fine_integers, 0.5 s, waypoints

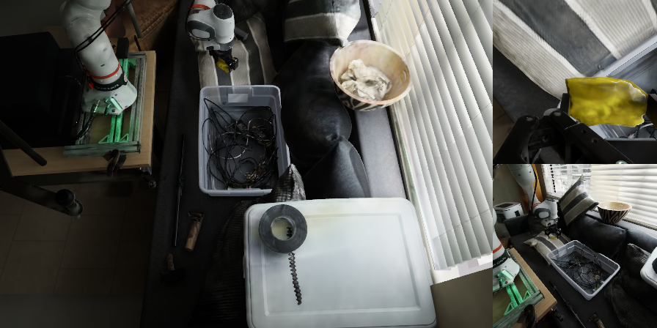R 429 203 -49, -4 15 -99, 79 -60 -12, 75. Camera 472 -909 1149, 2 45 -89, 100 -6 0
42905,20311,-4890,-26874,-13162,-409,7474

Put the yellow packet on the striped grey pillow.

49187,41808,-5139,-24566,-18156,-1530,6017
